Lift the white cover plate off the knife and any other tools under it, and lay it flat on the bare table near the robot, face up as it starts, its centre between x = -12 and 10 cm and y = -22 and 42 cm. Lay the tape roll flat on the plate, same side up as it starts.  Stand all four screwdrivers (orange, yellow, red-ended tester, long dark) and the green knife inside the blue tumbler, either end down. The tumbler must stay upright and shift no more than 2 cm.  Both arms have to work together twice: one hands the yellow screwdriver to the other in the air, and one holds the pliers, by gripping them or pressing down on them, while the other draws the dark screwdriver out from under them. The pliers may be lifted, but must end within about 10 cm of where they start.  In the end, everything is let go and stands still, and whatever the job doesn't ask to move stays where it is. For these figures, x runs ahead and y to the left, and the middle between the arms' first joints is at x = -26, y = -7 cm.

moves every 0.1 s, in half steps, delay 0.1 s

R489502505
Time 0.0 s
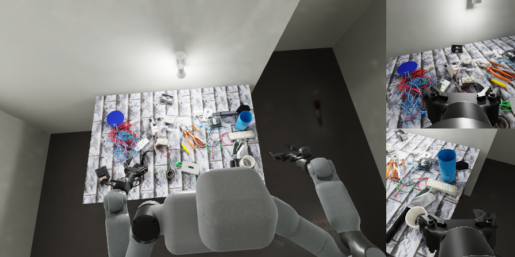C571 R612787320474585547591504542090e638695195 L417780306515558580598502480090e430741161

R480506509
R446512520497498499492e522480543
R424516530497496499492e533478567
R391526536496490498485
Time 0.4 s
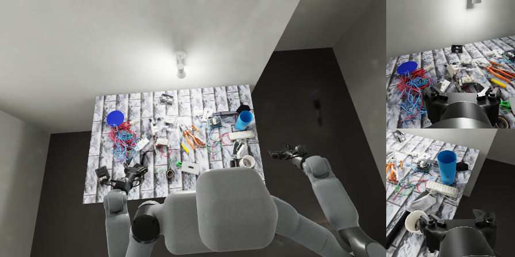C571 R607788324476585547591503541086e641695200 L417780306515558580598502480090e430741161

R377530543496492498489
R357528549496490501484
R356526552494490499489e537510671
R357528554496490498484e522508688
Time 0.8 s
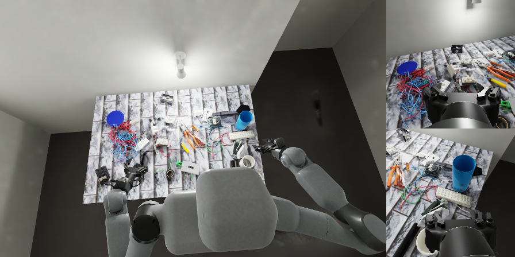C571 R586794333477587544591503542068e648697223 L417780306515558580598502480090e430741161

R354532549496488498489
R355534546493488497485
R358534548493488497490
R358536551493486497486
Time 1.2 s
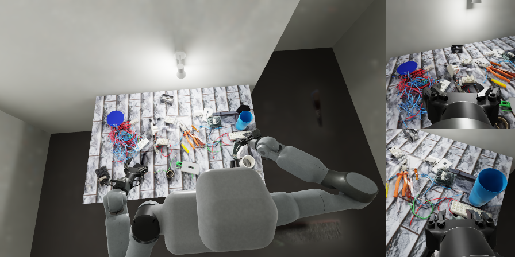C571 R557801345477589540589502546048e645701263 L417780306515558580598502480090e430741161

R360538550494486495491
R361538551493486493489e396504675
R360540550491486494493e381494663
R369540556490484490492
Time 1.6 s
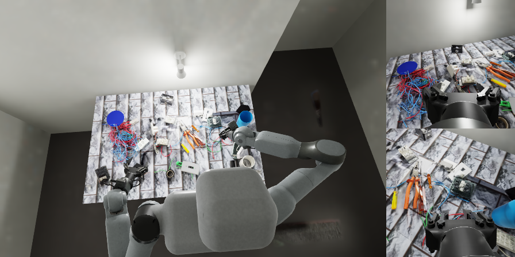C571 R535808353478592533586503551037e631704292 L417780306515558580598502480090e430741161

R369542556489482491495
R369544553488480489500
R371548549485482489500e329484597
R384544540486484490500e337474577
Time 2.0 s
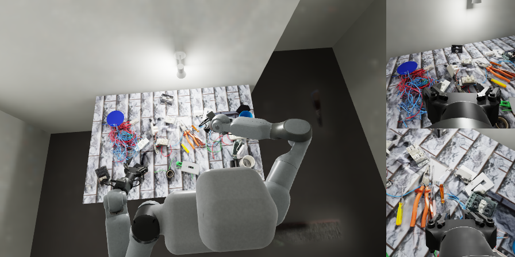C571 R511818363481596521580502560031e605705315 L417780306515558580598502480090e430741161

R410534542492482488500
R439524527494488492500
R462516519498494494500e416472519
R482506510e454476510
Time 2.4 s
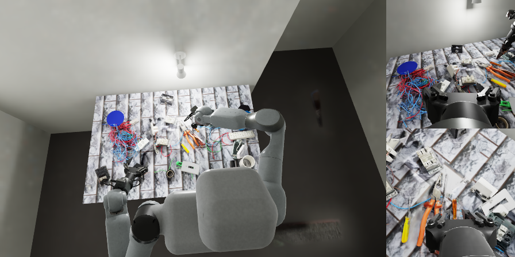C571 R494825369485598512575503567031e580701325 L417780306515558580598502480090e430741161

R496498508
hold
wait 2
R498512504
R495524503498502501500
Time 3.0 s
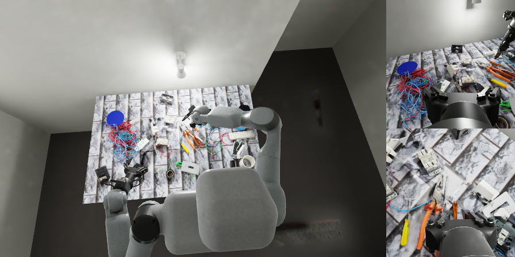C571 R494825370486598513574501567031e575699326 L417780306515558580598502480090e430741161

R493542505500504500500e462504504
R493550505499504498500e453506505
R495542503
R493530505
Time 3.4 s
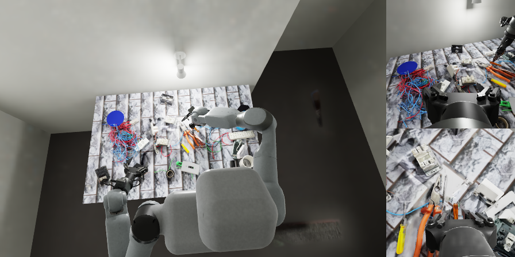C571 R492833372487598513576502565031e570701327 L417780306515558580598502480090e430741161

R496528501
R497526502
R497516499500500500469e483498500
R499508498500500500469e487492502
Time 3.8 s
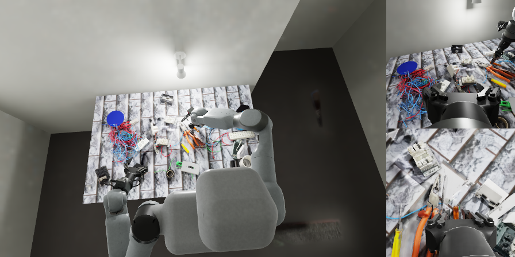C571 R492837372487598513576502565025e567704327 L417780306515558580598502480090e430741161

R500500500502500499481
R498498501500500500488
R499500498500500500488
R500500500500500500488
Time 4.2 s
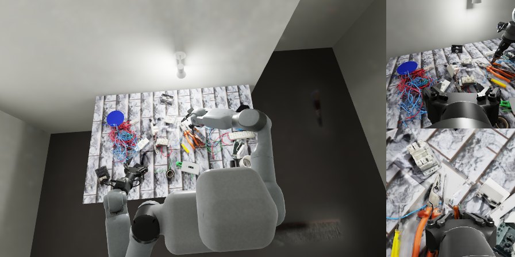C571 R492838372487598513576502565013e566703327 L417780306515558580598502480090e430741161

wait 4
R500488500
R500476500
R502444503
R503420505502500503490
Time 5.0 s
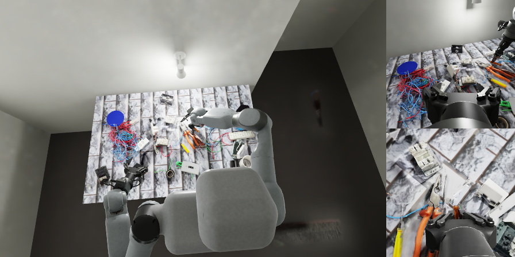C571 R492835371487598512576502565007e567700327 L417780306515558580598502480090e430741161

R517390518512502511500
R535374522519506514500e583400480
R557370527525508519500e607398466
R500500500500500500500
